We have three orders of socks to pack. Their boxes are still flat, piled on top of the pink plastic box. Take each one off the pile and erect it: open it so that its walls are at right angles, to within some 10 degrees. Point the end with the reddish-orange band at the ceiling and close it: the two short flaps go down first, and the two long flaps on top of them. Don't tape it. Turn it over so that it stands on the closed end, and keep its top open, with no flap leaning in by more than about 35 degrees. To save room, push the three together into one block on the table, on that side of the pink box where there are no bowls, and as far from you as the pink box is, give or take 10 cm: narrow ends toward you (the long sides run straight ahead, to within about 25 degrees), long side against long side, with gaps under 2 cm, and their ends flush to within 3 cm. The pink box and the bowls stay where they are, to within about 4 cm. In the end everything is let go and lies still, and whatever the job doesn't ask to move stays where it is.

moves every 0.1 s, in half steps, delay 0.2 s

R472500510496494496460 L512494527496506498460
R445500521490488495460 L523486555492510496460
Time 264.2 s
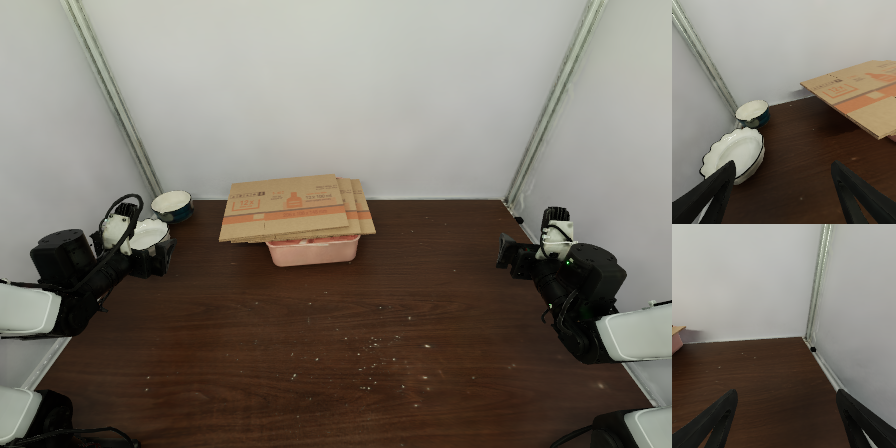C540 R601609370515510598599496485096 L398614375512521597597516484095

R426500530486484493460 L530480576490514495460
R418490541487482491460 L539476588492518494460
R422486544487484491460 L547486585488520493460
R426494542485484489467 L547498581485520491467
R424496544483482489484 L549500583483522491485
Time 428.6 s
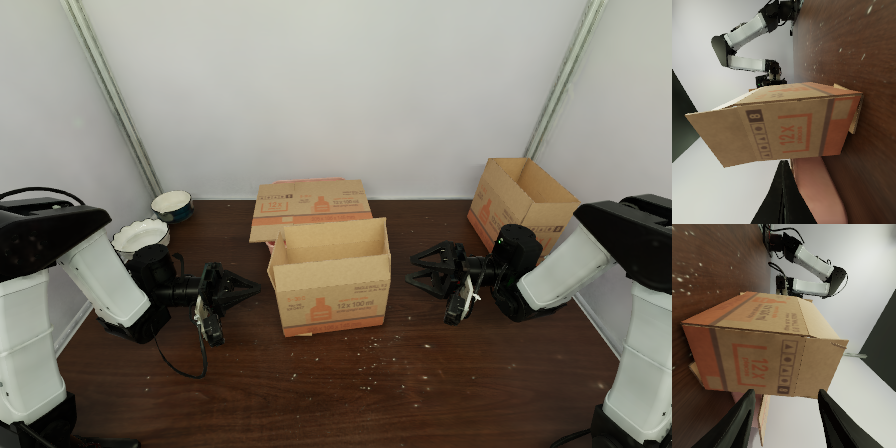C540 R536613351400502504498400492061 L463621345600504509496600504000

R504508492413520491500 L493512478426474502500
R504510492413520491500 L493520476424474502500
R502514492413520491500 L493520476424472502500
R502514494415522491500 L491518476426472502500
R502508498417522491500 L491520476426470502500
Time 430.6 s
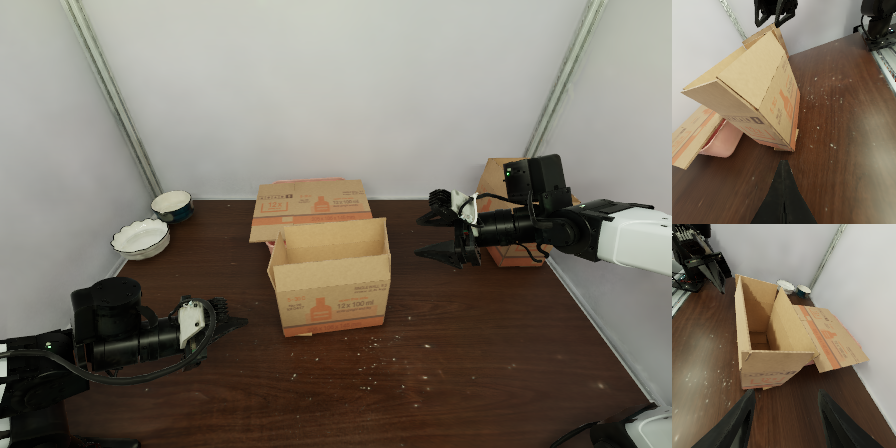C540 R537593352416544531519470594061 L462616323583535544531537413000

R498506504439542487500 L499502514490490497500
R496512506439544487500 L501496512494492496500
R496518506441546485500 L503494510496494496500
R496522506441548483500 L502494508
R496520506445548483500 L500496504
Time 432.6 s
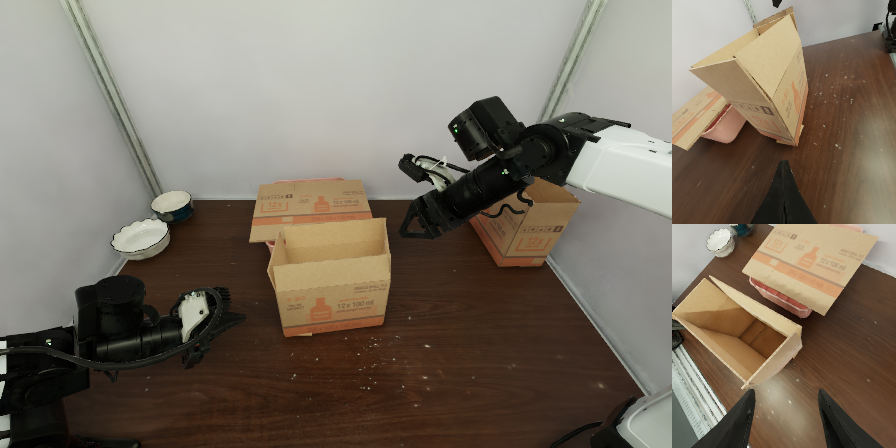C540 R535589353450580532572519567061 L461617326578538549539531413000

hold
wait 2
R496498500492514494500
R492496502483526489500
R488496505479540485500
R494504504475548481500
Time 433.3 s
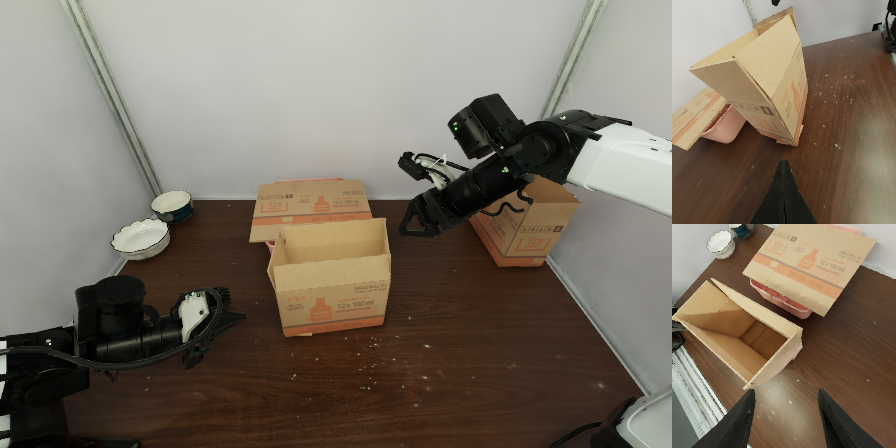C540 R534588353450580533573519566061 L461617325578538549539531413000

R504514502475554477500
R508516502475558475500
R508518504478560473500
R508518502480562471500
R510520501484560471500
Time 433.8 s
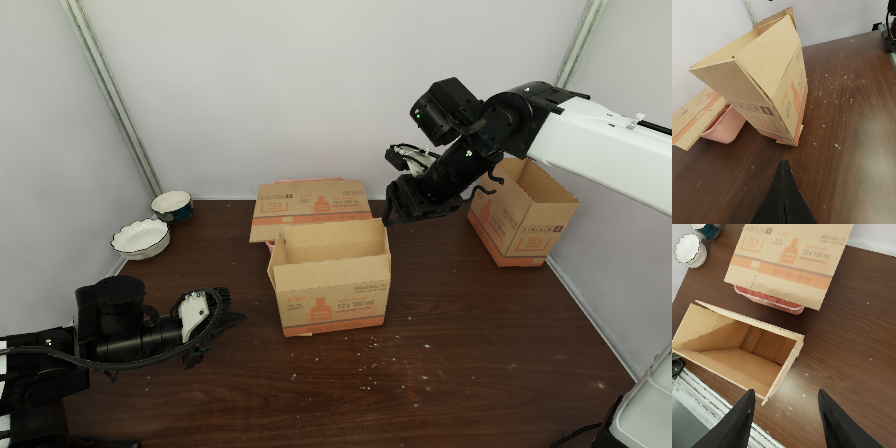C540 R528586355465588533588518544061 L461617325578538549539531413000

R514522501488558473500
R522520499491548474500
R522518501495546476500
R520516503497542476500
R514516503501542476500
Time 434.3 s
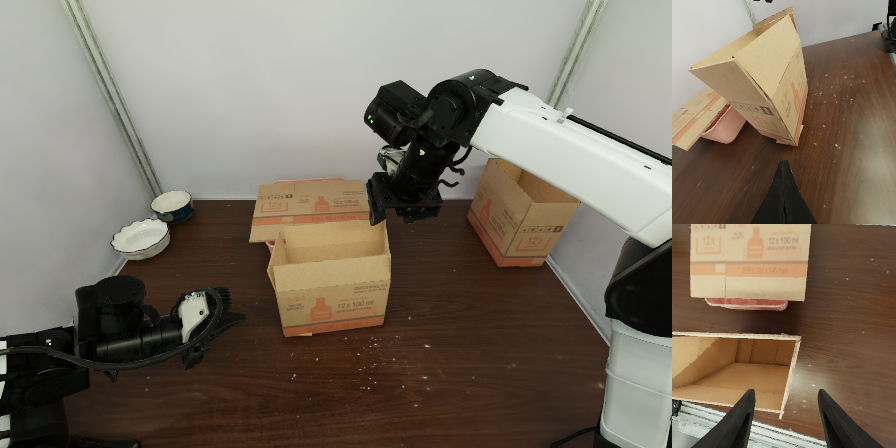C540 R524588356485593533598509517061 L461617325578538549539531413000

R518516499499532478500
R524514497499524482500
R530508496499516486500
R528502500501512488500
R522502501501508490500
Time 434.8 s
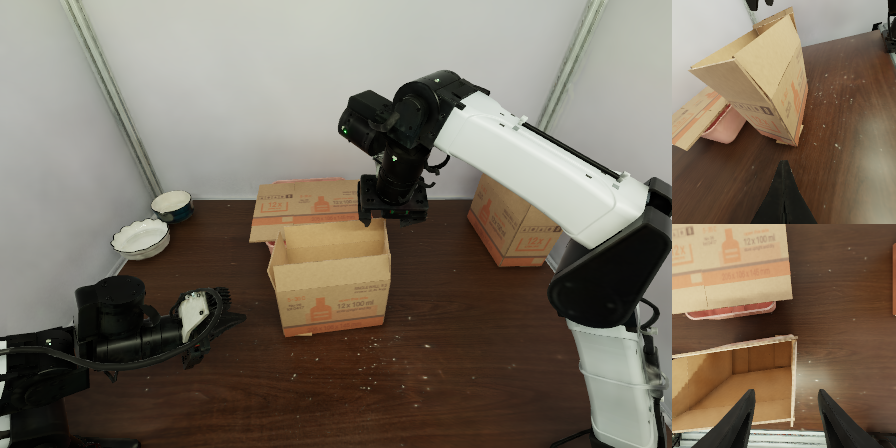C540 R523589356498594534600502500061 L461617325578538549539531413000

R520502503502506492500
R516506503502504492500
R510506501500502494500
R508506502
R506506500
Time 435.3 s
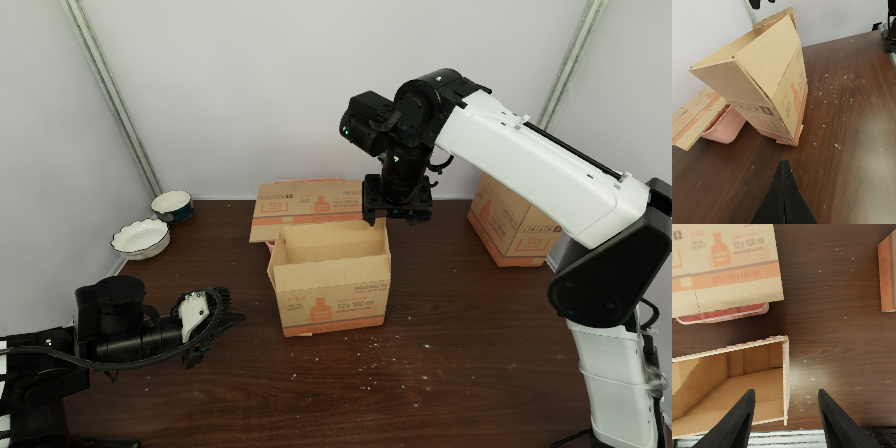C540 R525589356502594535600499496061 L461617325578538549539531413000

R502506500
R500506500
R500506500
R500506500
R500506500
R498504500
hold
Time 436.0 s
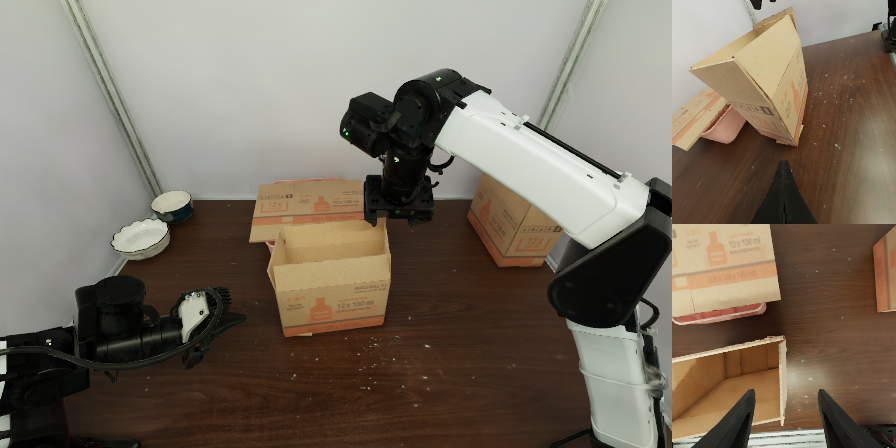C540 R526589356504594535600498496061 L461617325578538549539531413000

hold
hold
hold
hold
hold
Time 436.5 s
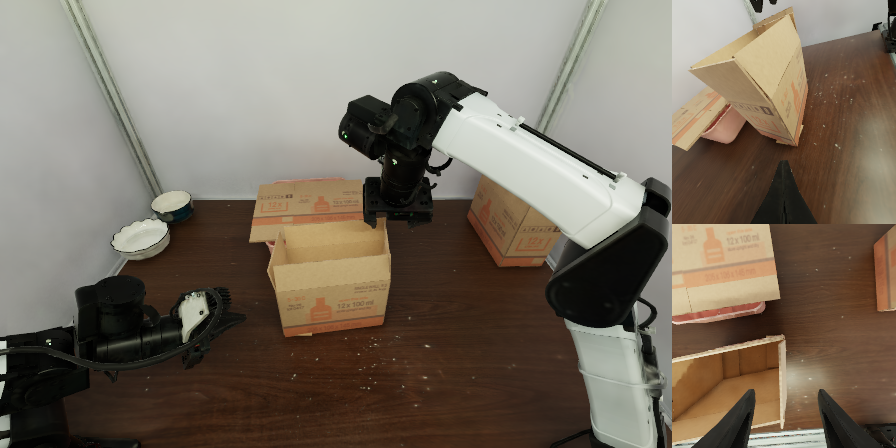C540 R526590356504594534600497496061 L461617325578538549539531413000

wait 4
R500526504490498503500
R500556506480498501500
R498586502472496502461
R498604502470498502461
R490594499474496503475
R484580499484496507489
R482568501492496508490
R486554501496498508493
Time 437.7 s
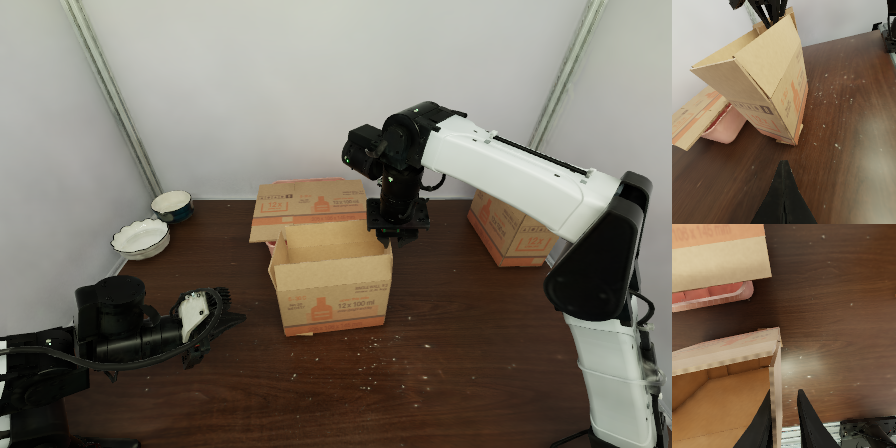C540 R528604356507598520600494496021 L461617325578538549539531413000

R488530503501498510500
R488504507505500512487
R494502504502500508487
R498508502500500504493
R498516500
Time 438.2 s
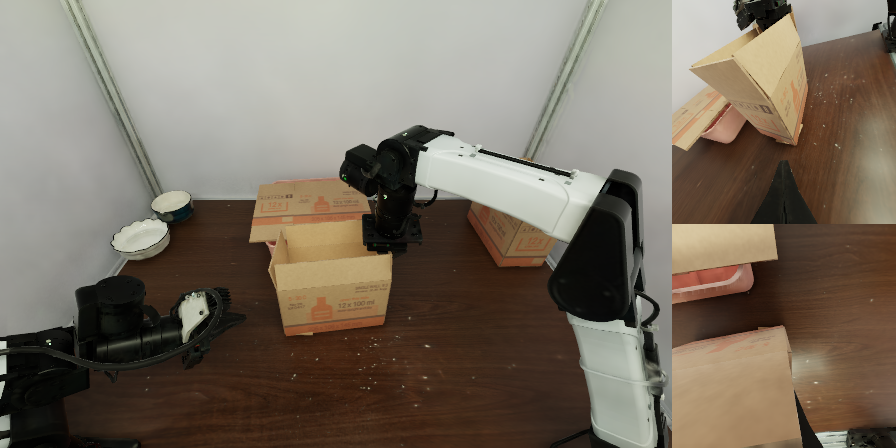C540 R526611356504598518600496498005 L461617325578538549539531413000

R500516498
R500514498
R500474498
R500434498
R500434498
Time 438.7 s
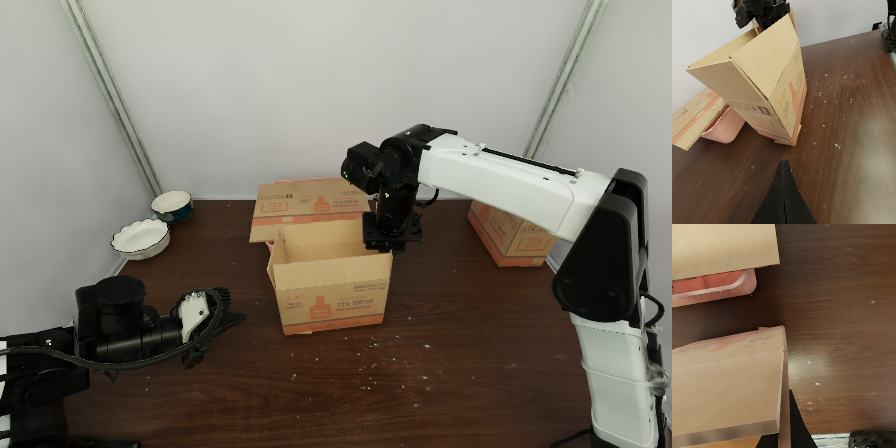C540 R526611356503598519600497498002 L461617325578538549539531413000

R504444494
R515472483
R515488483494500496499
R509486489
R504484494
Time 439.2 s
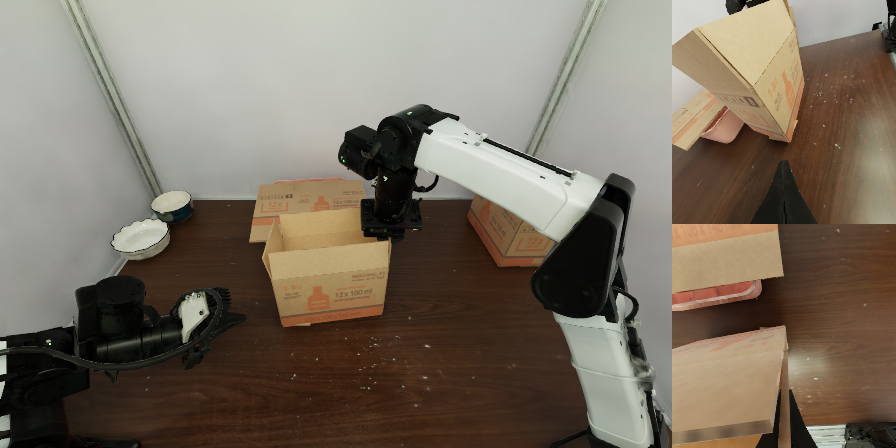C540 R525605357503598518600497498002 L461617325578538549539531413000

R502484496
R500484498
R498490500
R500494500
R500494500
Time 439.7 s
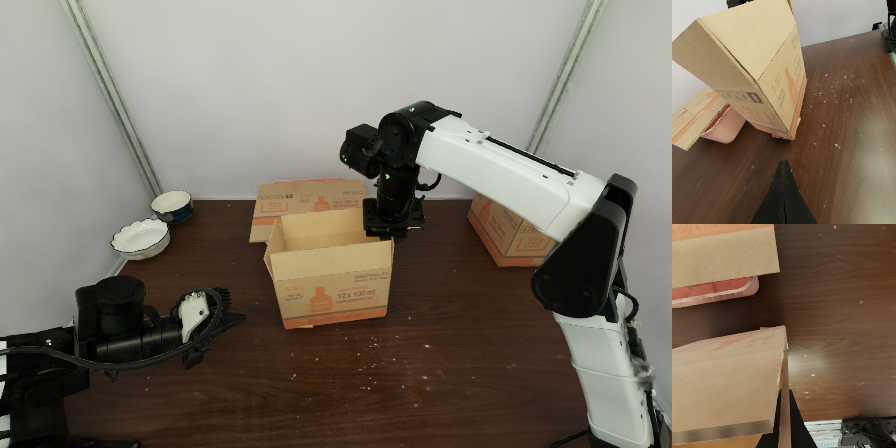C540 R526603356504598517600496498002 L461617325578538549539531413000

R498494500
R498494500
R498494500
R500496500
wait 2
L528494506
L559490511
L563484512
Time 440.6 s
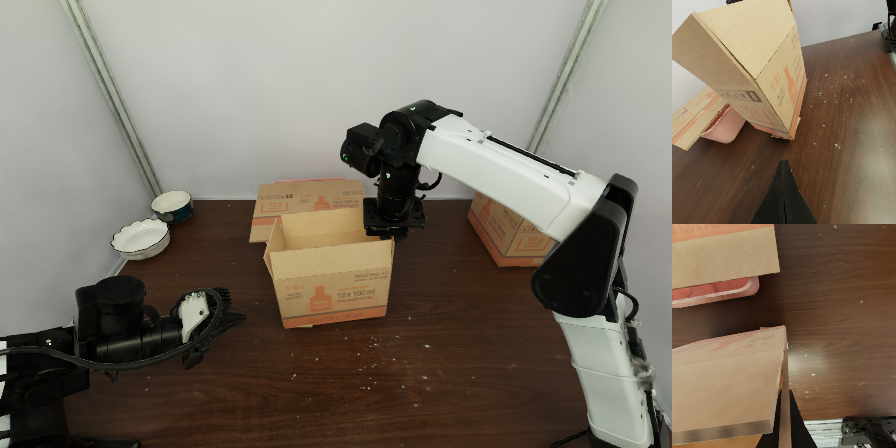C540 R526603356503599517600497497002 L461617325578538549539531413000

L576456528505496490500
L582432537511492483500
L578424538511492479500
L574436540509492481500
L563446545507492484500
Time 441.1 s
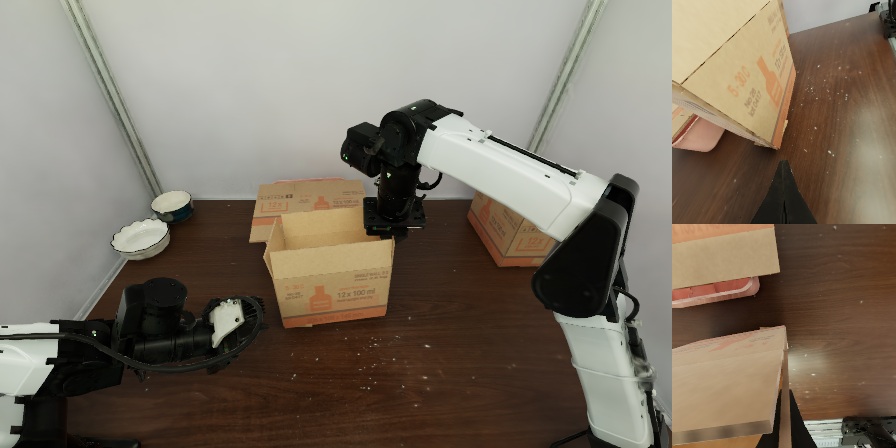C540 R526603356503598517600497497002 L472622325577547544533531411000

R500504502 L548452539507492486500
R498504502 L532454542505494486500
R498504500 L517452545507494484500
R500504500 L511456549505496486500
R500504500 L511458551505496486500
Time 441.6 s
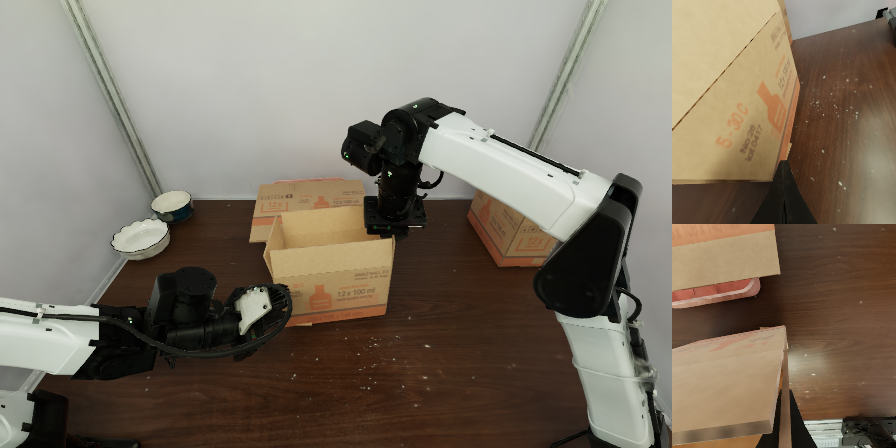C540 R526602356503598517600498497002 L480620329577545546535531412000

R500504500 L512458543505500488500
R500504500 L516458531507502488500
R500504500 L516458527507502488500
R500504500 L516460527507502490500
R500504500 L514460531507502490500
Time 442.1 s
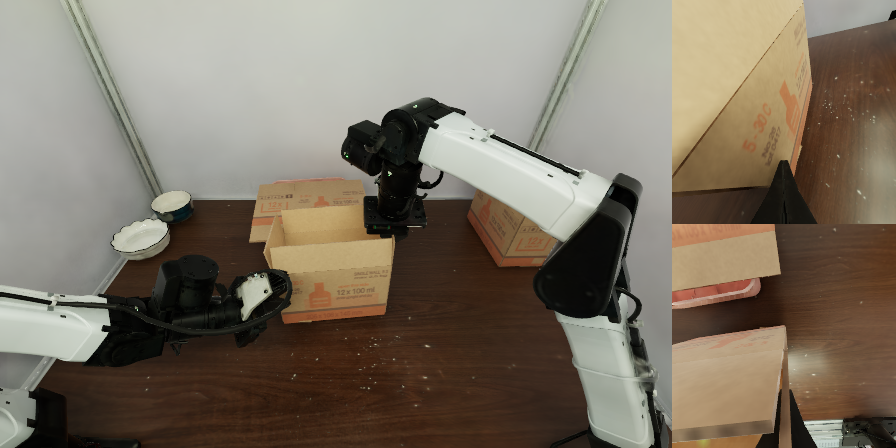C540 R526602356503598518600498497002 L479620335576544548538530412000

R500504500 L512460535507502490500
R500504500 L512462531507500490500
R500504500 L513462525507502490500
R500504500 L515462519507502490500
R500504500 L515460519507502490500
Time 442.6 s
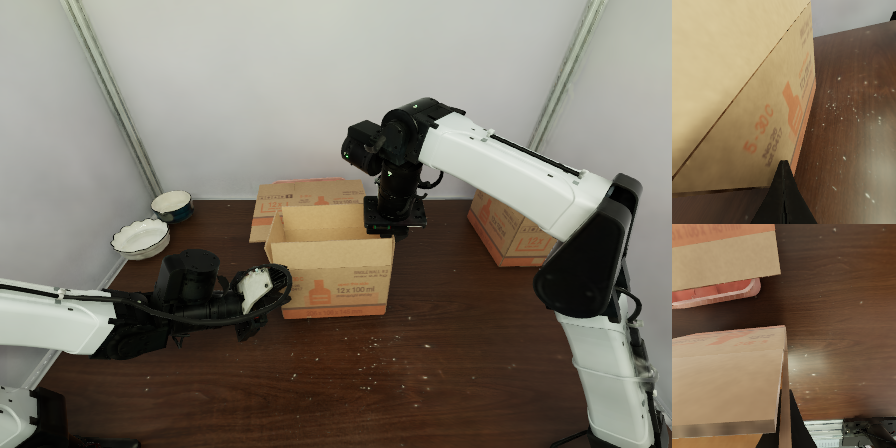C540 R526602356503598518600498497002 L478620338576544548538529412000

R500504500 L515460517507500490500
L513460517507500490500
R500504500 L511466515508500492500
L507478510506500494500
L502490504
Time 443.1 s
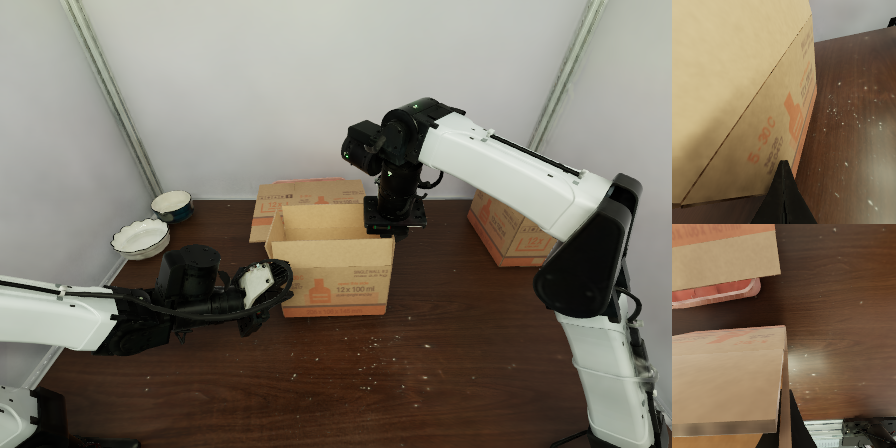C540 R526602356503598518600498497002 L480617339577541548538530412000

hold
hold
hold
hold
R504502502 L483498475
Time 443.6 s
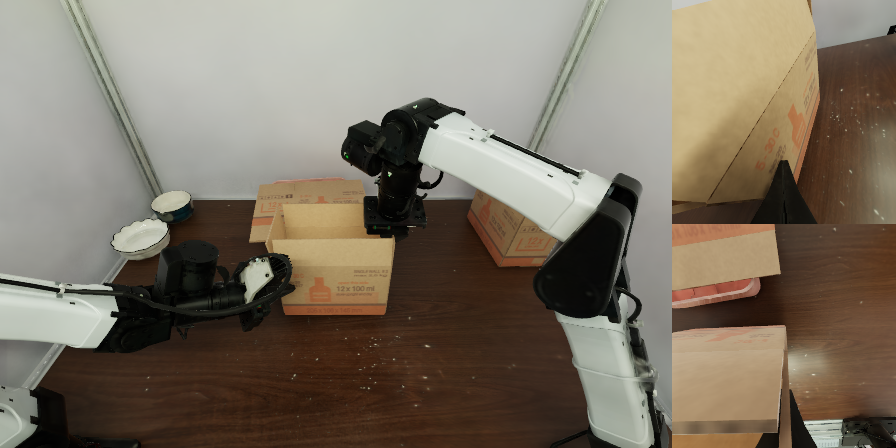C540 R526602356503598517600498498002 L481615340578539549539531413000

R508500504 L469494450
R512498503 L454492430
R521494481502514502499 L433500442490498505500
R530492456502528502499 L414514471482496509500
R529484450504532504499 L415530493477494513500
R533462452510542507499 L412540503471496516500
R533456452512546507499 L416544499465502514500
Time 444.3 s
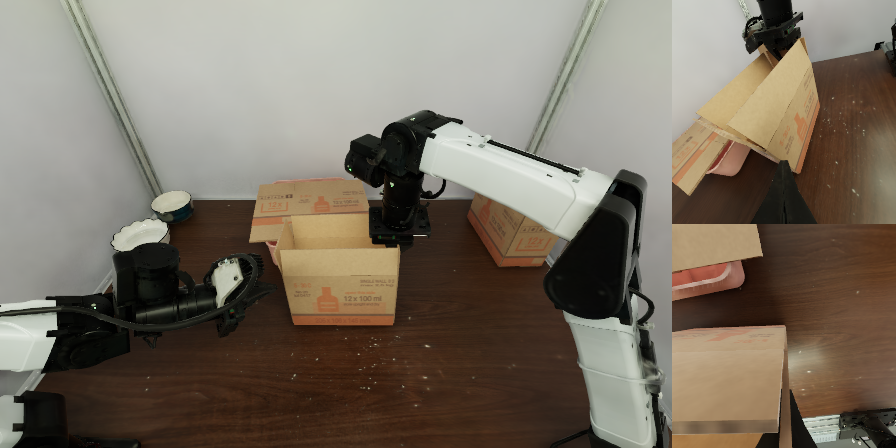C540 R530607353508599513599493492002 L472605334580532550541532415000

R534468458510542505499 L430544494467504514500
R540472458510544503499 L436524508468506506500
R544476459510548501499 L451506517468508502500
R538478464510542501499 L461500518472510498500
R540476466510544501499 L468498532472508496500
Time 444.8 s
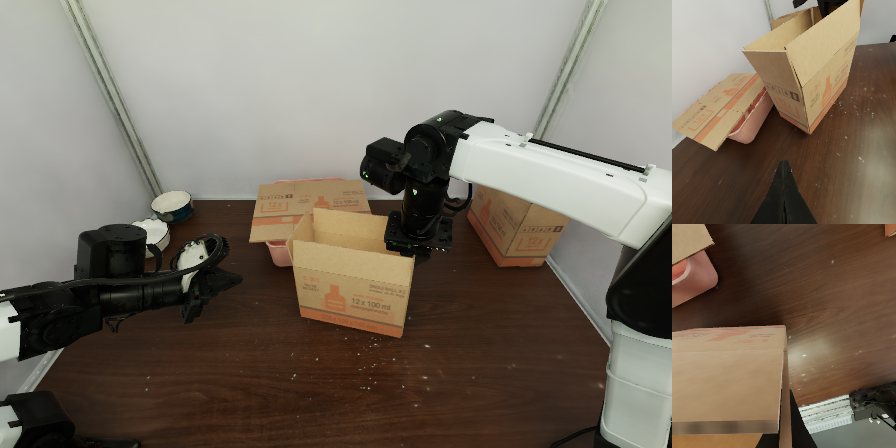C540 R537604343509599512595495470002 L457607340576541551545522414000

R544476465510548501499 L478504533471510492500
R542480468508542500499 L486504531473510491500
R544480467508546500499 L490498543475506489500
R546480467508546498499 L499492546477506487500
R544484469506542496499 L504492542479506487500
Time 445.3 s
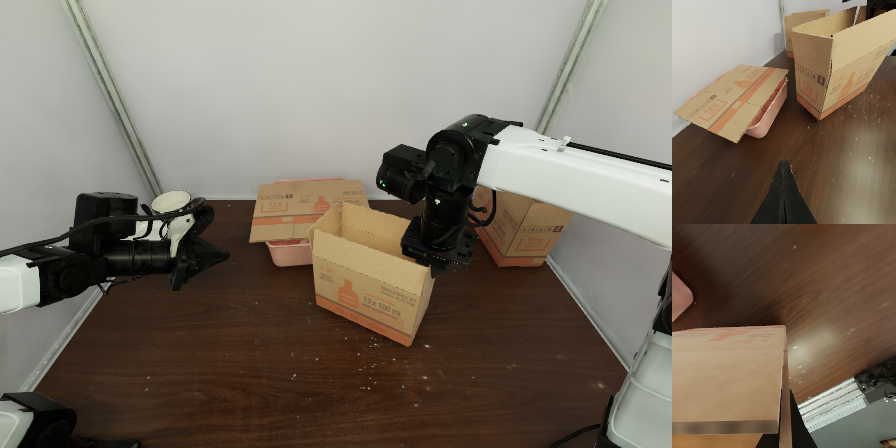C540 R543602337511599512584497446002 L448604353577543547548509413000

R550484467506548496499 L505500522483506491500
R556484467506552496499 L504504498486504493500
R566486470504558496499 L505506486488504495500
R569486476504562496499 L505506486488504497500
R570486490504564494499 L505506486490504497500
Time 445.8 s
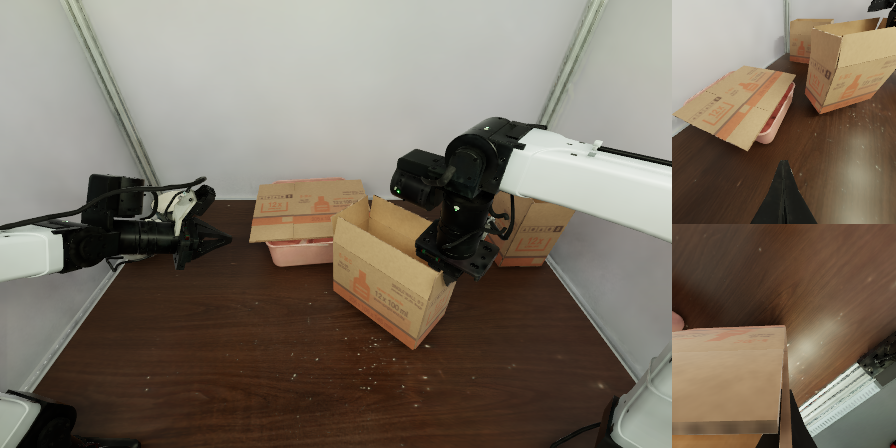C540 R549602332513599510570498428002 L448602361579542544548503412000

R570490498502566494499 L503506488490502499500
R573492510500566494499 L503508488490502499500
R575494518500564494499 L501508490492500498500
R576494536500556494499 L502504494
R571496548500546494499 L502502496
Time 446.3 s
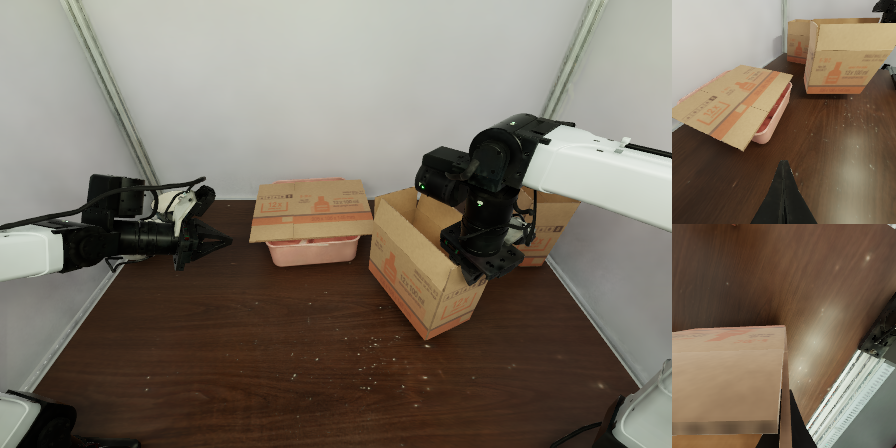C540 R559601333517598506540499408002 L449603359580542542547500411000

R565496558498538494499
R552496571498528494499
R543492580500520496499
R539492584502514496499
R529490560500508496499
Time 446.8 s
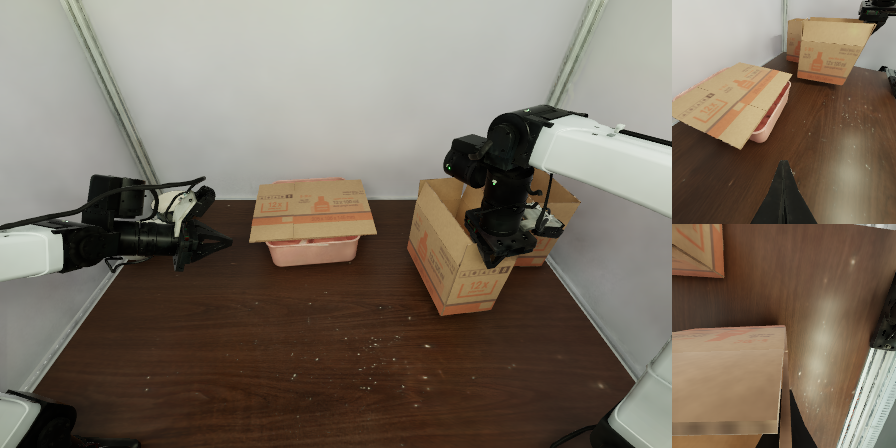C540 R571603347518598500511498401002 L449603359580543542547498412000

R527492561502504496499
R528492565
R531492580504502496499
R530492564
R530494564504500496499
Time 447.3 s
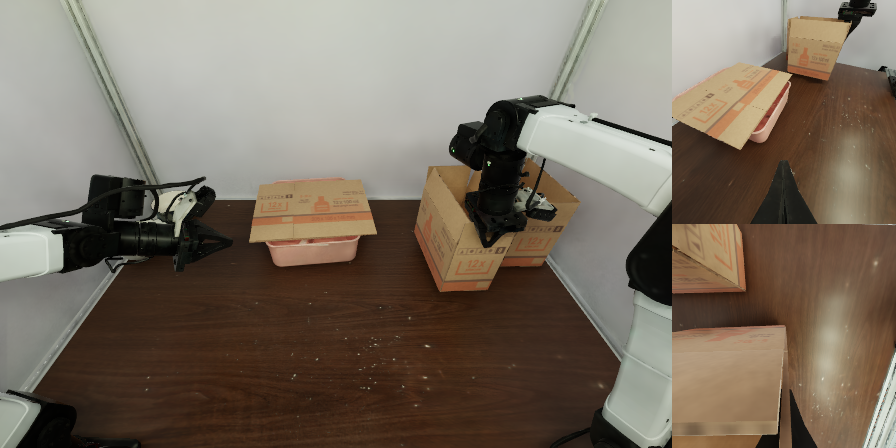C540 R575604360517598500506499400002 L449603359580543541547498412000

R528492565506498496499
R528490579510498497499
R526494565508498496499
R533498546504498494499
R536496534502498494499
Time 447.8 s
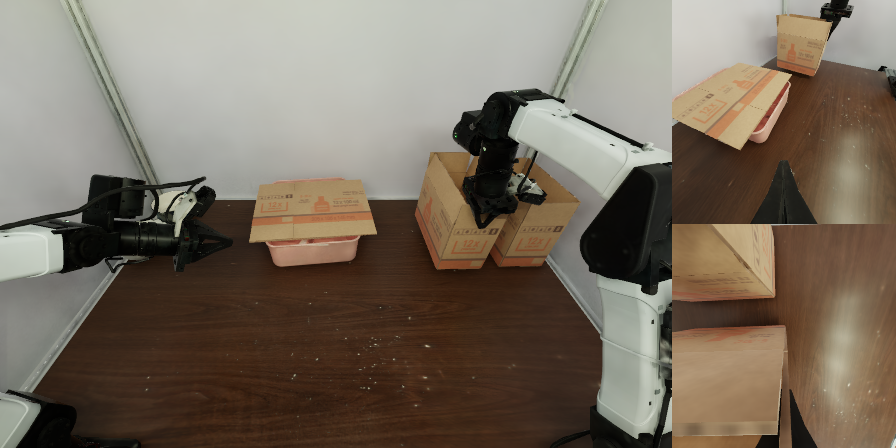C540 R579606377516599505504505400002 L449603359580543541547498411000

R543494520500498492499
R549494509498500492499
R546496499496500492499
R540496498496500492499
R534500496496500492499
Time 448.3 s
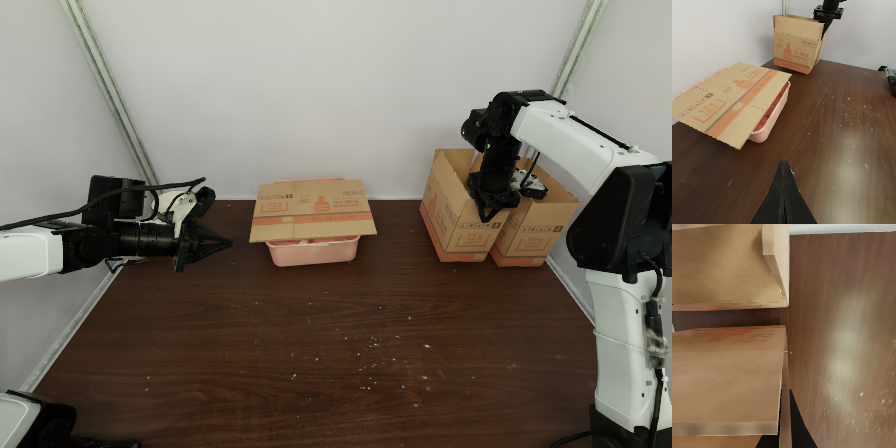C540 R584607381516599505504505400002 L449603359580543541547498411000

R530502494494500492499
R524502495494500492499
R520506493494500492499
R516510493492500492499
R514510493494500492499
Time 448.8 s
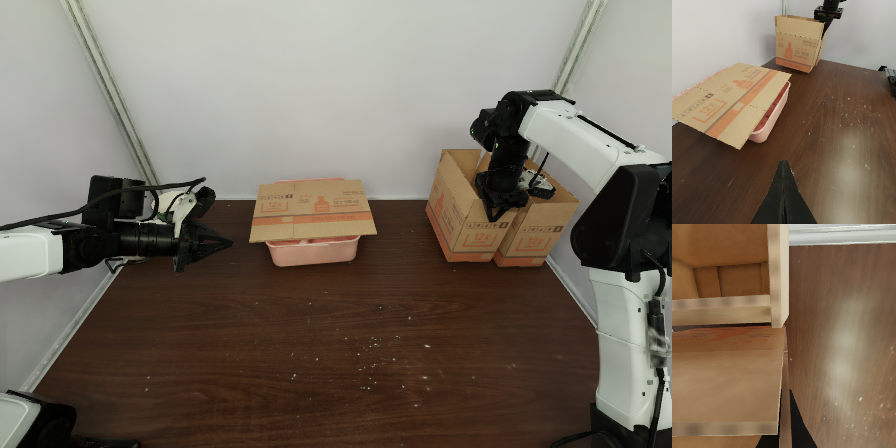C540 R588608382516599504504504400002 L449603359580543541547498411000

R514510493492500492499
R514508493494500492499
R514506491494500492499
R514502493496500492499
R514500491496500492499
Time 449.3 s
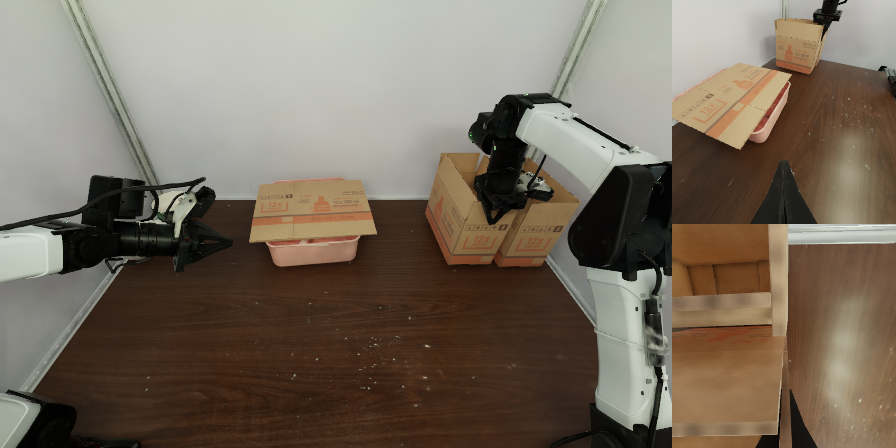C540 R588609382516599503504502400002 L449603359580543541547498411000

R514500491496500492499
R514500493496500494499
R510502493496500496499
R508502496
R504502498
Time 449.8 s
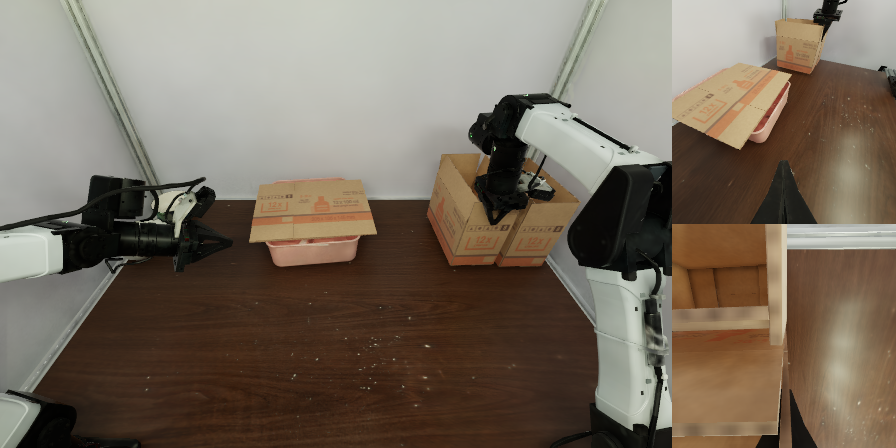C540 R589609381518598502505501400002 L449603359580543541547498411000

hold
hold
hold
hold
R498500500500500500534 L492502531500492502500
R498500500500500500534 L483504559500486502500
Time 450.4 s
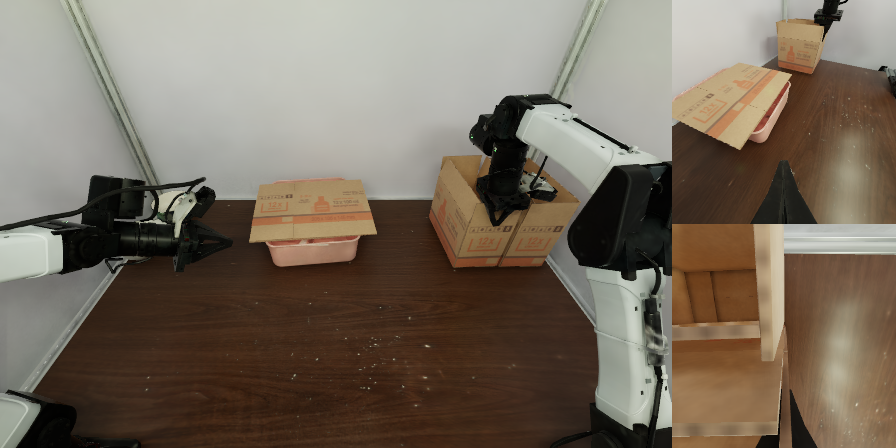C540 R590610381519598501505500400002 L449603359580543542547498412000

R498500500500500500527 L482504571500482502500
R498470498510500499500 L479500587502478502500
R498440494518500501500 L477490593506474500500
R497412490526498501500 L476486600506474500500
R499414490526500503500 L478486579506478498500
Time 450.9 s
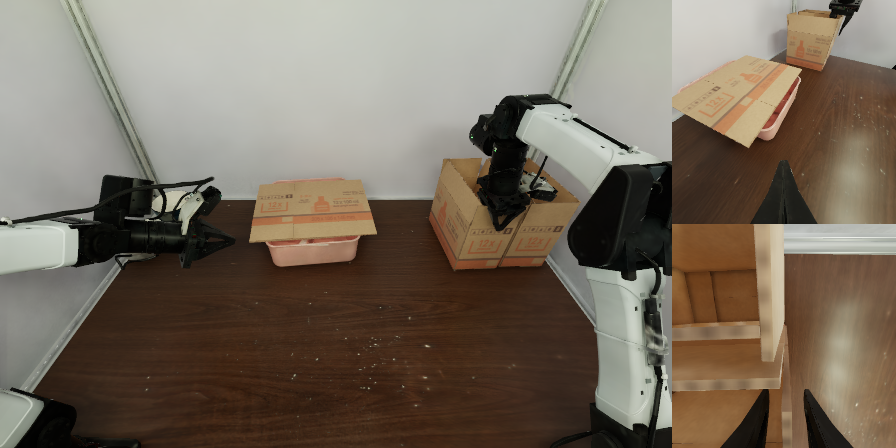C540 R590610381519598501505500400034 L448607365577546545552498414000

R501398486530500500500 L479490581506476498500
R499396484532502500500 L479492585506474498500
R497398484532502500500 L477496595506472496500
R495396480538502500500 L476500608508468496500
R493396476544502500500 L474500612508466496500
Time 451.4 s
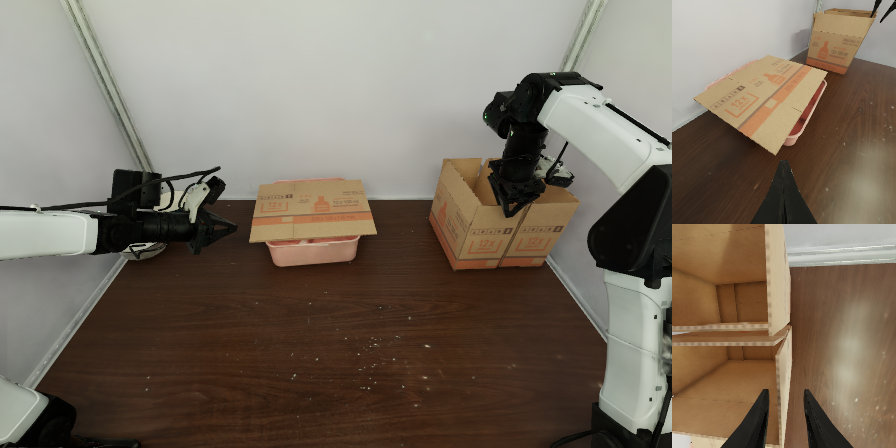C540 R591597379520597513505512401034 L445608377570546554562499421000

R493410476540502500500 L476496604510468495500
R485430485540502502500 L476498606512466493500
R476446499538502502500 L478500607512464491500
R474466505532502502500 L480500599512466491500
R453468523526488503466 L480504603512464491500
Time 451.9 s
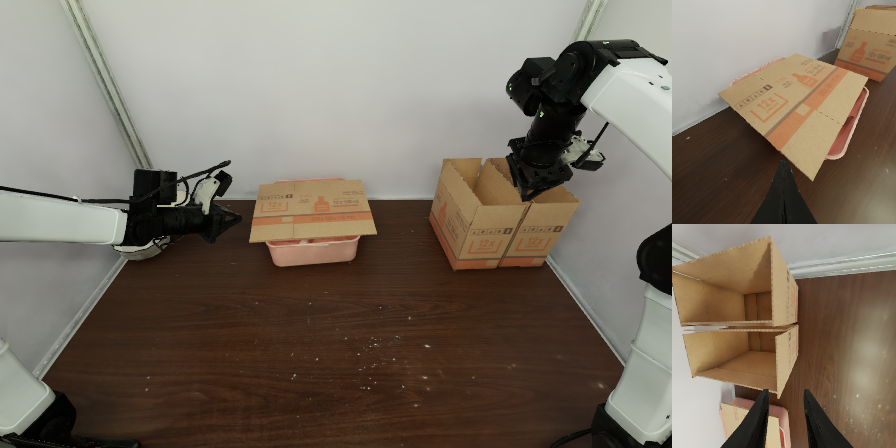C540 R591583373521593529505529404034 L443614392561545565573499432000

R440468535520476501466 L484504605514464491500
R438470538514472501480 L487502597514468491500
R426472546512464499500 L495522582512476491500
R423478546508458500500 L496538566512484493500
R434484534504464500500 L497530552510490495500
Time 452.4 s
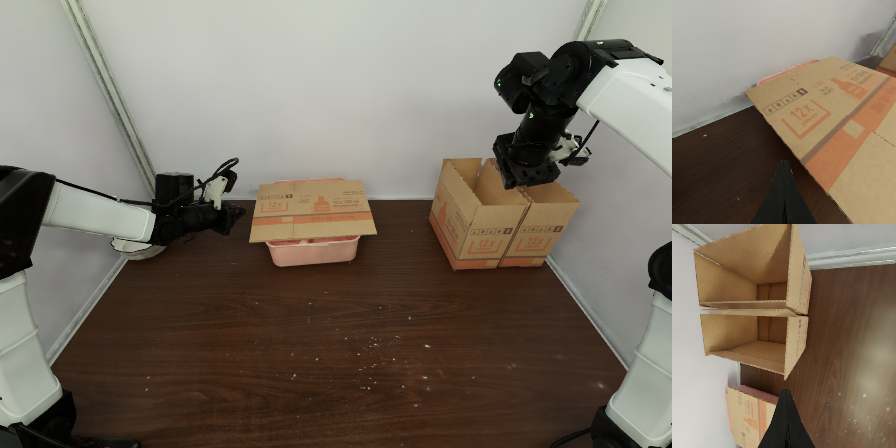C540 R583581375518590538514536408000 L441620407549542576584499446000

R428486530502458500500 L498510538510494495500
R421486528500452500500 L498482530512496495500
R410488533506444500500 L500464528514496495500
R404494535508438500500 L499468526512496495500
R408500531510436499500 L499474524510496495500
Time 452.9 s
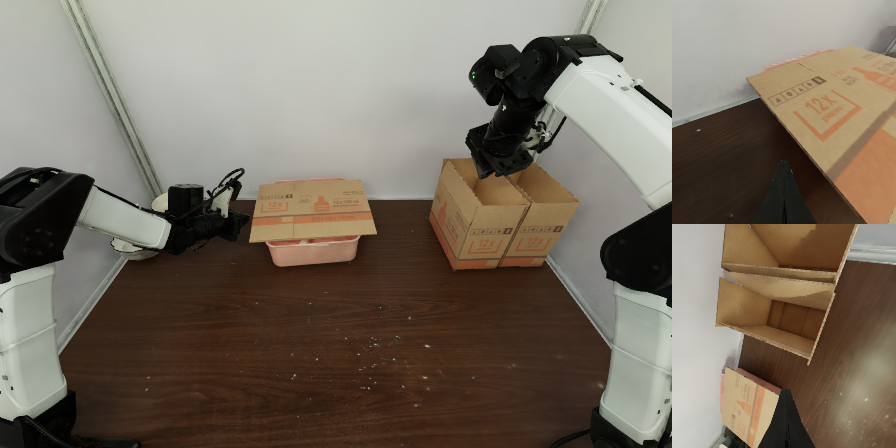C540 R573580383513590543535536413000 L440629411546542578587498450000

R406496541516436501500 L499476524508498496500
R407494549520436503500 L499480520506498498500
R405496551520436503500 L497492512
R407504549520436501500 L496506502
R409508549518436501500 L496512498
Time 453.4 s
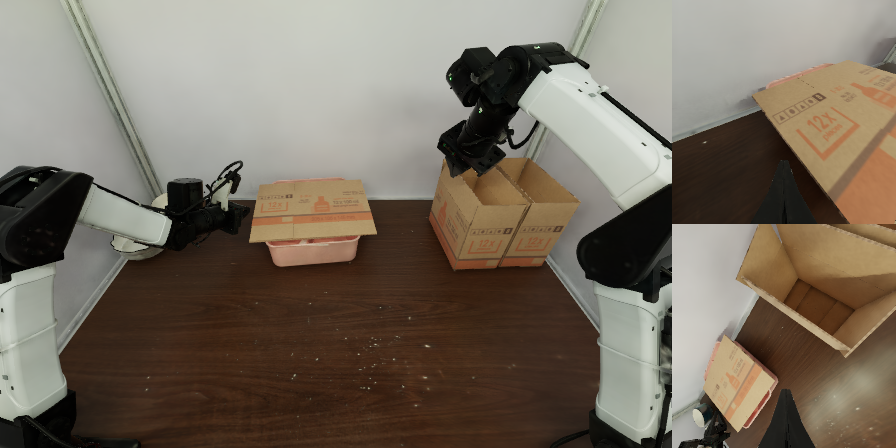C540 R559582388500588547565536433000 L441623415546536581587499450000

R411506547520436501500 L496512498
R412506545520436499500 L496506498
R414508545520436499500 L496504500
R416508543522436499500 L496504498
R418508543522436501500 L496504498
